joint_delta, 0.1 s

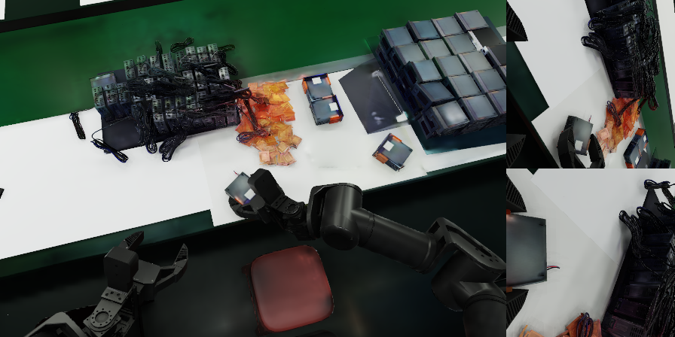R joints -43 -32 56 -105 -68 44 -30, 534 8 18, 65 44 -62, 56 -83 0, 79. L joints -79 92 -97 -140 84 18 21, 426 205 122, 71 -43 -56, -51 -86 0, 94. Camera 235 50 885, 37 -9 -92, -24 -97 0

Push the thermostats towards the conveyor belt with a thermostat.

R500500500500501499501482 L500500500500500500500499
